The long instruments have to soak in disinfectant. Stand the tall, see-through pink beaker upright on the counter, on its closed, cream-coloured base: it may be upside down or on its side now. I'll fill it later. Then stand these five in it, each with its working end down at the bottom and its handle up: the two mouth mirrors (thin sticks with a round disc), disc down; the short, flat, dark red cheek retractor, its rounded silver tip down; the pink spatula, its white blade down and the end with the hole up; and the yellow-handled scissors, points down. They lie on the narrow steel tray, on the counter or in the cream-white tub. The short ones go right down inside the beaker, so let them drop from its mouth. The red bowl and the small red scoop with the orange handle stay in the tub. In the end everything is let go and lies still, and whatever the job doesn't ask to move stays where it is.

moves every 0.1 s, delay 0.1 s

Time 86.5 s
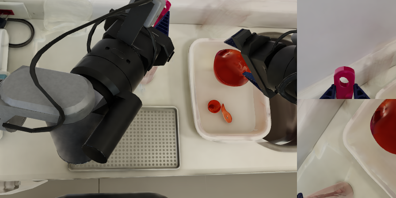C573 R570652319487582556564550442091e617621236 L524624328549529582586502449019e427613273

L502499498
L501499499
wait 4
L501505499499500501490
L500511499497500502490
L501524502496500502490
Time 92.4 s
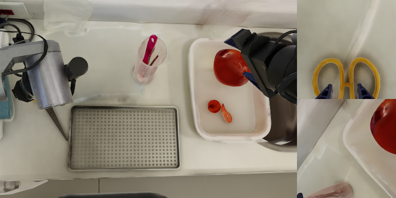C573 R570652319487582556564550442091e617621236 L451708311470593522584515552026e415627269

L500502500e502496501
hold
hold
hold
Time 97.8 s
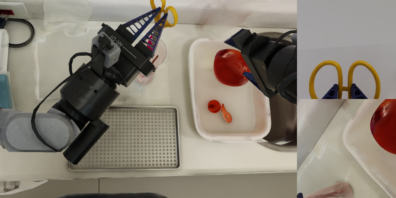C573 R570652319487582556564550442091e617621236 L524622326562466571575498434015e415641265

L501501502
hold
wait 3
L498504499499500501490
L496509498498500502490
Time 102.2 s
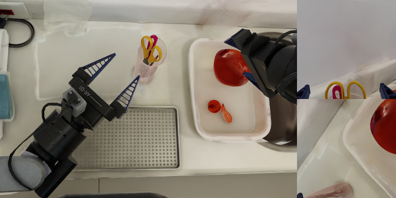C573 R570652319487582556564550442091e617621236 L510651310564475573575499434070e400654247

hold
hold
hold
hold
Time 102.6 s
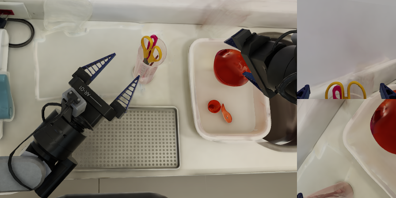C573 R570652319487582556564550442091e617621236 L510651310564475573575499434070e400654247

hold
hold
hold
hold
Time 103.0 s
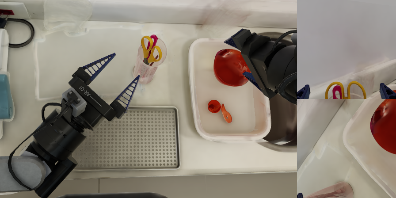C573 R570652319487582556564550442091e617621236 L510651310564475573575499434070e400654247

done
